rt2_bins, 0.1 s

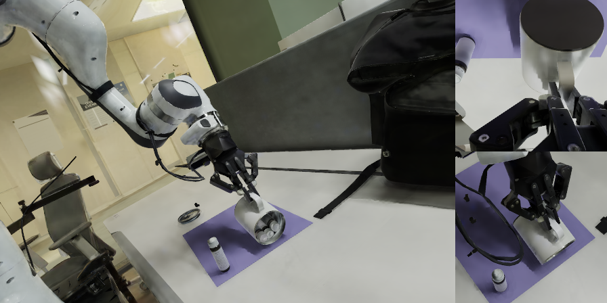R 494 -153 116, -8 -48 -87, 98 -20 3, 15. Camera 174 -697 364, 48 85 -20, 76 -52 -38

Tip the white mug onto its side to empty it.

0 128 129 128 131 127 128 255
